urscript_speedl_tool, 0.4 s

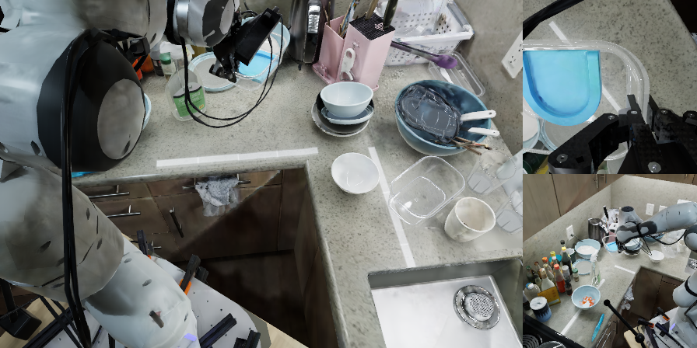R -68 641 708, 9 98 16, -49 18 -85, 13. Camera 880, 0 84 54, 100 0 0

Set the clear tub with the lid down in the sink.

speedl(in_tool([0.304, -0.083, 0.032, -0.01, 0.07, 0.84]), a=5)
rq_move(254)
